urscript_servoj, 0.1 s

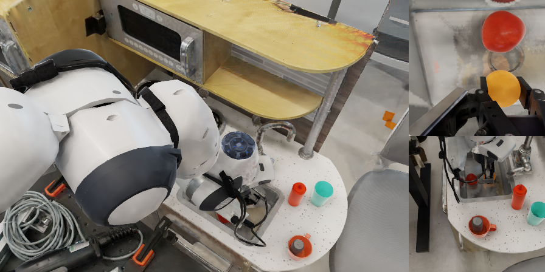R joints -22 69 5 -97 -7 173 -14, 597 -156 -40, 12 3 -99, -2 100 3, 39. Camera 189 -356 896, 46 35 -82, 61 -79 0
servoj([-0.3793, 1.2064, 0.0795, -1.6927, -0.1306, 3.0273, -0.2410])
rq_move(141)

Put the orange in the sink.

servoj([-0.3493, 1.2262, 0.0555, -1.6692, -0.1253, 3.0492, -0.2178])
rq_move(255)
